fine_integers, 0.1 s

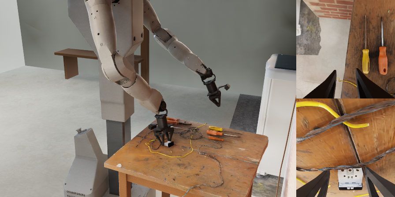R 347 -136 17, 24 -13 -96, 48 88 0, 56. L 587 203 150, 43 0 -90, -1 -100 0, 31. Base. Camera 777 -1748 886, -30 89 -34, 95 32 0
34652,-13588,1660,7042,27800,-1007,5604,58704,20348,15022,-30626,120,-6882,3147,0,0,0

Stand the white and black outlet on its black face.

34652,-13588,1660,7042,27800,-1007,1662,58709,20374,15021,-30615,126,-6856,3246,0,-1,1
